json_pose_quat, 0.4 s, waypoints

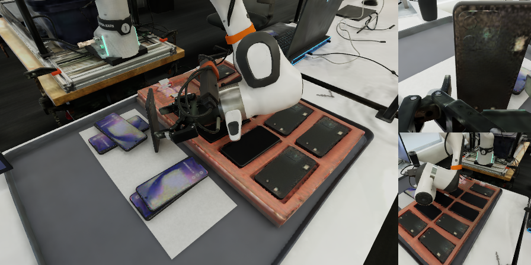R 495 -226 83, -69 -64 -32, -68 73 0, 88. Camera 858 -480 466, -47 54 -69, 74 67 2
{"arm": {"position": [0.495, -0.226, 0.083], "rotation": [0.541, 0.298, -0.757, 0.211], "gripper": 0.088}}

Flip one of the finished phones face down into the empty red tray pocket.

{"arm": {"position": [0.494, -0.228, 0.081], "rotation": [0.533, 0.305, -0.759, 0.215]}}
